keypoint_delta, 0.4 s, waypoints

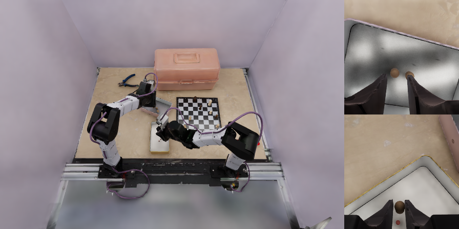R -75 886 365, -77 46 45, 54 9 84, 14. L -121 913 574, 23 78 58, 97 -16 -16, 27. Camera 962, 0 88 48, 100 -1 0

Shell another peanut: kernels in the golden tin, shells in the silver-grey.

R500461503503499505499498498 L499425499504498502495500503
